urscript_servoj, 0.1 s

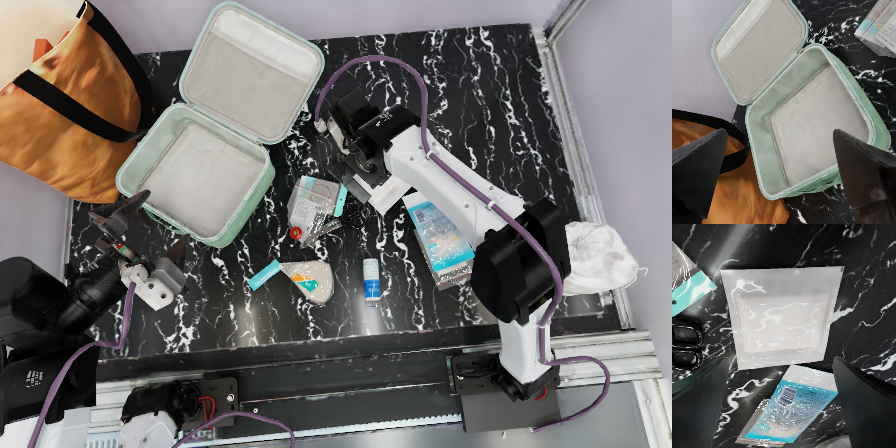R joints 30 130 107 -57 7 -12, 401 -105 54, 22 -1 -97, 65 -75 16, 86. L joints 8 49 39 -16 47 66, 298 248 243, 71 -64 -29, -61 -37 -70, 87. Camera 146 3 768, 22 -2 -97, -9 -100 0
servoj([0.5227, 2.2608, 1.8643, -0.9945, 0.1247, -0.2153]) # right
rq_move(3) # right
servoj([0.1367, 0.8558, 0.6865, -0.2778, 0.8274, 1.1546]) # left
rq_move(1) # left

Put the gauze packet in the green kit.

servoj([0.5227, 2.2608, 1.8643, -0.9958, 0.1247, -0.2153]) # right
rq_move(1) # right
servoj([-0.0197, 0.9238, 0.7554, -0.5194, 0.7222, 1.3478]) # left
rq_move(0) # left
